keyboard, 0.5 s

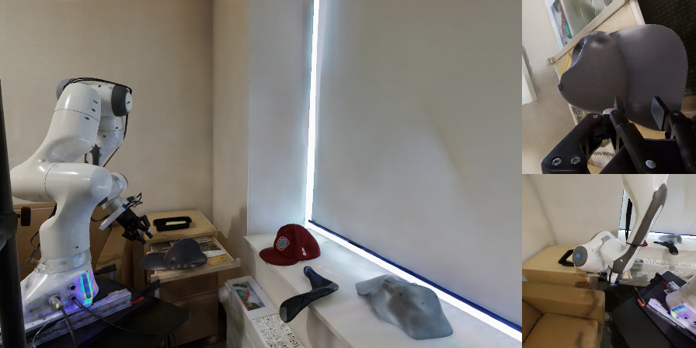R -509 446 1125, 68 73 0, -73 68 2, 40. Camera 521, 0 12 99, 100 -2 0

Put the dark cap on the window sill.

> a21 f19 w12 k1 q3 l3 x1
